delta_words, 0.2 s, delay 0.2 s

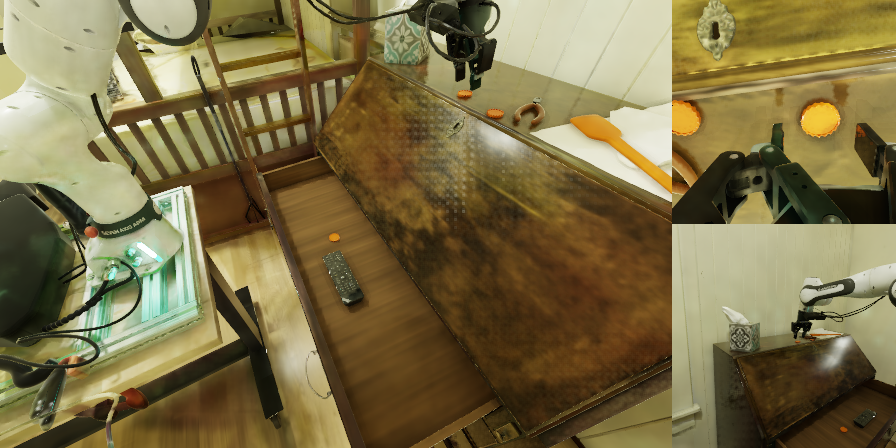R 280 247 667, 23 97 6, -24 0 97, 56. Camera 536, -7 72 69, 100 9 0

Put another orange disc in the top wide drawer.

R right 3 down 6 away 4 ccw 1 tipleft 1 open 1
